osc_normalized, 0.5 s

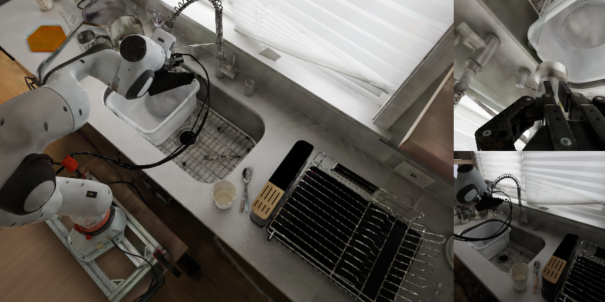R 545 133 223, 50 31 -81, -77 59 -25, 11. Camera 119 -528 1042, 33 30 -89, 67 -74 0

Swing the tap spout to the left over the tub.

[0.111, 0.349, -0.003, 0.003, -0.002, -0.248, 0.75]
